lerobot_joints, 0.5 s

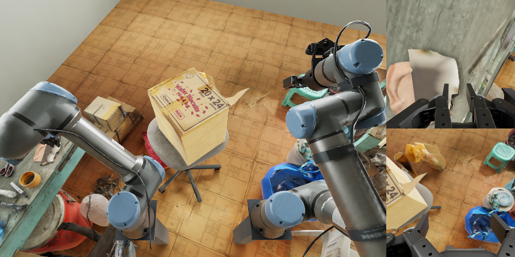R joints -72 -53 -113 -77 83 16, 368 -339 542, 47 1 -88, -1 -100 -1, 87. L joints -26 -133 -97 -40 90 62, 401 796 46, 0 0 -100, 2 -100 0, 27. Camera -162 19 1173, 50 2 -86, 0 -100 -2
{"right_j1.pos": -72.5, "right_j2.pos": -53.2, "right_j3.pos": -113.1, "right_j4.pos": -76.5, "right_j5.pos": 82.5, "right_j6.pos": 15.6, "right_grip.pos": 100, "left_j1.pos": -26.3, "left_j2.pos": -132.8, "left_j3.pos": -97.2, "left_j4.pos": -40.0, "left_j5.pos": 90.0, "left_j6.pos": 61.7, "left_grip.pos": 31}

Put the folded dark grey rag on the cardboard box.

{"right_j1.pos": -72.5, "right_j2.pos": -53.2, "right_j3.pos": -113.1, "right_j4.pos": -76.5, "right_j5.pos": 82.5, "right_j6.pos": 15.6, "right_grip.pos": 100, "left_j1.pos": -26.4, "left_j2.pos": -134.3, "left_j3.pos": -97.1, "left_j4.pos": -38.2, "left_j5.pos": 90.3, "left_j6.pos": 61.0, "left_grip.pos": 30}
